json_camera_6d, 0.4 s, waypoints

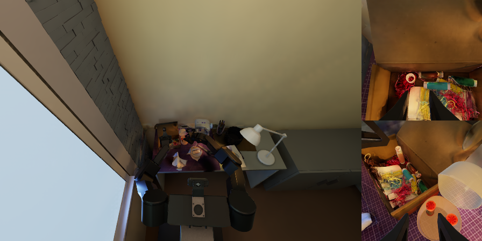R 40 156 1282, -73 8 68, 46 -67 58, 33. L -133 158 1284, -8 -4 100, 99 -12 7, 23. Camera 1216, -2 -63 -78
{"right": {"position": [0.040, 0.156, 1.282], "rotation": [-0.502, -0.736, -0.454, 0.461, -0.672, 0.579], "gripper": 0.033}, "left": {"position": [-0.133, 0.158, 1.284], "rotation": [-0.117, -0.992, -0.051, 0.990, -0.121, 0.074], "gripper": 0.023}}

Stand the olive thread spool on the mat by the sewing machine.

{"right": {"position": [0.054, 0.156, 1.307], "rotation": [-0.535, -0.679, -0.503, 0.362, -0.722, 0.590], "gripper": 0.033}, "left": {"position": [-0.133, 0.155, 1.282], "rotation": [-0.120, -0.991, -0.055, 0.990, -0.124, 0.067], "gripper": 0.024}}
